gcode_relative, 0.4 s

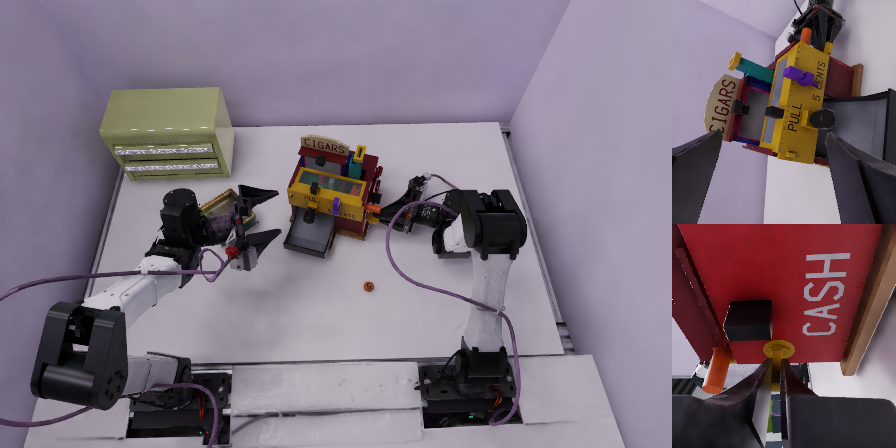R 393 -142 75, 34 94 -1, -2 0 -100, 8. L 313 97 213, 19 -98 -10, -51 -1 -86, 86. Camera -156 -6 958, 51 -3 -86, -4 -100 1

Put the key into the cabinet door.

T1 G91 G1 X0.3 Y0.3 Z0.0 A-0.2 B0.0 C-0.1 S26.4
T2 G91 G1 X0.0 Y0.0 Z0.0 A0.0 B0.0 C0.0 S86.8
